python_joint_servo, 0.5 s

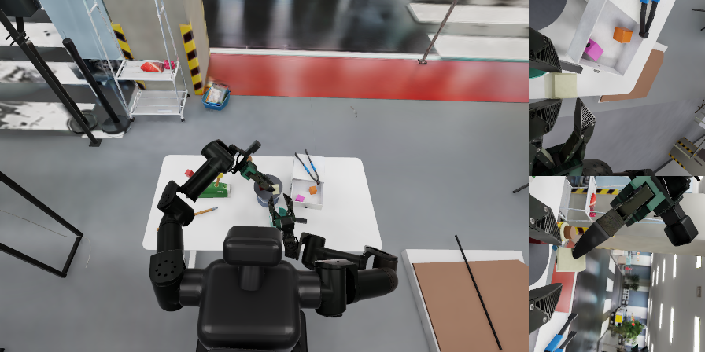R joints -30 -59 76 -132 -36 -5 -64, 447 -101 253, 98 18 -3, 18 -98 8, 47. L joints -72 16 -57 -67 36 59 -74, 481 -77 262, -31 -79 -53, -85 -2 53, 30. Camera -169 -22 1339, 55 -1 -83, 1 -100 2
right.servo_j([-0.523, -1.023, 1.335, -2.307, -0.624, -0.086, -1.115])
right.gripper.move(0.047)
left.servo_j([-1.259, 0.283, -0.987, -1.178, 0.626, 1.034, -1.293])
left.gripper.move(0.030)

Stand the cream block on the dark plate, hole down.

right.servo_j([-0.487, -1.064, 1.361, -2.362, -0.581, -0.098, -1.146])
right.gripper.move(0.048)
left.servo_j([-1.245, 0.311, -0.975, -1.224, 0.588, 1.000, -1.194])
left.gripper.move(0.000)
